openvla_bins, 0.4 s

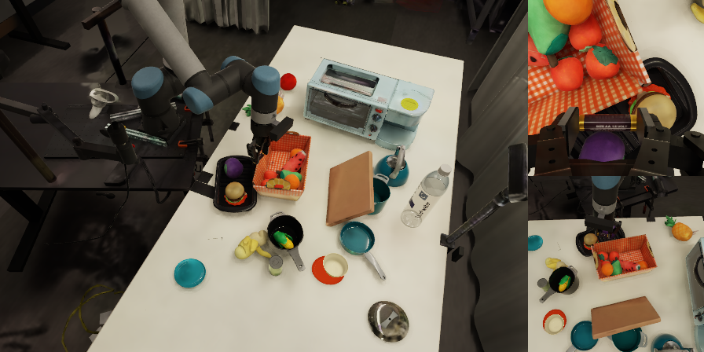R -11 -71 1123, -6 67 74, -56 59 -58, 44. Camera 1056, 0 -59 -80

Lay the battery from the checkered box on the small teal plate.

96 215 103 103 183 171 13
